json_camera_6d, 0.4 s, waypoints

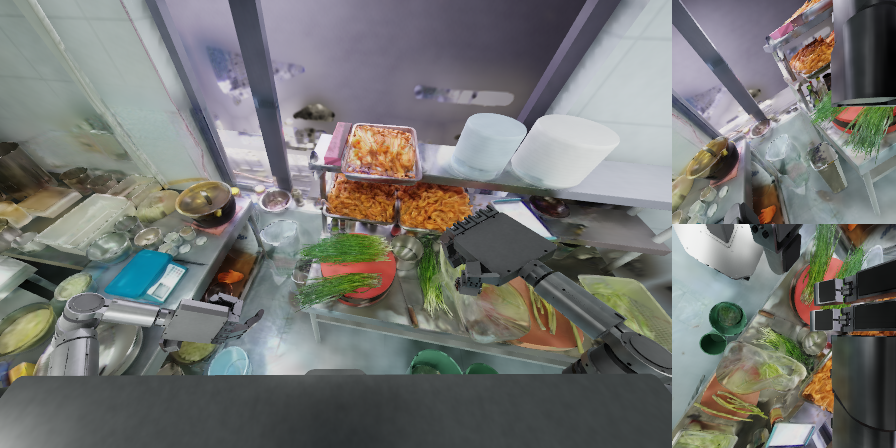R 317 117 574, 19 66 73, -38 73 -56, 41, tips -107 -47 146, -118 -88 146, -97 -107 148, -52 -80 41, -35 -101 41. L -390 249 734, -25 -44 86, 97 -17 19, 168, tips -105 4 160, -204 186 113, -181 211 113, -46 83 41, -28 103 40. Base. Head 0 48. Camera 1225, 0 -66 -75
{"right": {"position": [0.317, 0.117, 0.574], "rotation": [0.906, 0.170, -0.387, -0.379, 0.733, -0.565], "gripper": 0.041, "thumb": [-0.107, -0.047, 0.146], "index": [-0.118, -0.088, 0.146], "middle": [-0.097, -0.107, 0.148], "ring": [-0.052, -0.080, 0.041], "little": [-0.035, -0.101, 0.041]}, "left": {"position": [-0.390, 0.249, 0.734], "rotation": [-0.064, -0.881, -0.469, 0.967, -0.171, 0.188], "gripper": 0.168, "thumb": [-0.105, 0.004, 0.160], "index": [-0.204, 0.186, 0.113], "middle": [-0.181, 0.211, 0.113], "ring": [-0.046, 0.083, 0.041], "little": [-0.028, 0.103, 0.040]}, "base": [0.000, 0.000, 0.000], "head": [0.000, 0.846]}

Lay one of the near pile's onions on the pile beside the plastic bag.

{"right": {"position": [0.317, 0.117, 0.574], "rotation": [0.904, 0.166, -0.395, -0.380, 0.735, -0.561], "gripper": 0.039, "thumb": [-0.107, -0.046, 0.146], "index": [-0.118, -0.088, 0.146], "middle": [-0.097, -0.107, 0.148], "ring": [-0.052, -0.080, 0.040], "little": [-0.035, -0.101, 0.040]}, "left": {"position": [-0.390, 0.248, 0.734], "rotation": [-0.065, -0.880, -0.471, 0.967, -0.172, 0.188], "gripper": 0.168, "thumb": [-0.105, 0.004, 0.160], "index": [-0.203, 0.186, 0.113], "middle": [-0.181, 0.210, 0.114], "ring": [-0.046, 0.083, 0.041], "little": [-0.029, 0.104, 0.039]}, "base": [0.019, 0.007, 0.022], "head": [0.000, 0.846]}
